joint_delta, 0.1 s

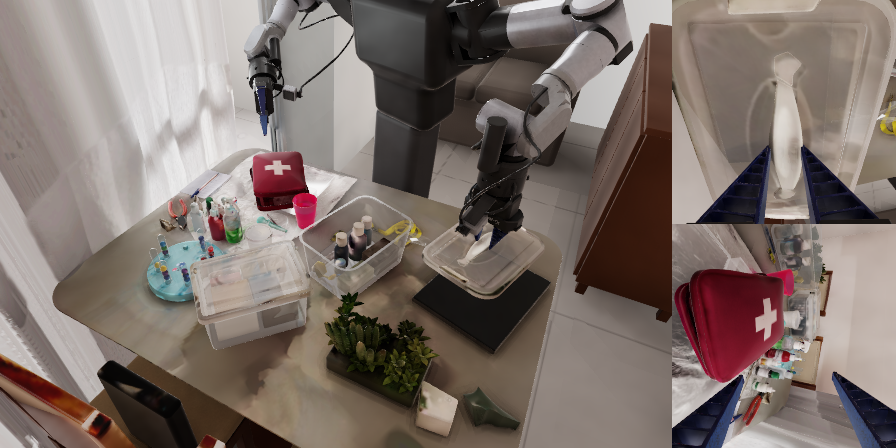R joints 18 -81 13 -109 10 -36 -122, 323 -244 179, 47 79 -38, 20 33 92, 89. L joints 96 109 76 -106 104 59 78, 251 474 150, 0 -1 -100, 4 -100 1, 31. Camera 990 809 818, -52 -57 -64, -74 67 1

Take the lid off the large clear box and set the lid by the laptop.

R500500500500500500500501 L553549445546506397525469
